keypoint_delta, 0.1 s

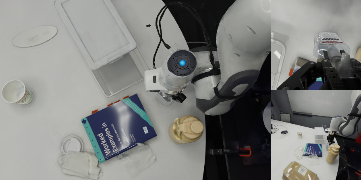R 113 1006 211, 0 100 0, 74 0 -67, 27. Camera 1130, 0 98 21, 100 0 0

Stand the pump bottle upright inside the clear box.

R500492500521500483482500518
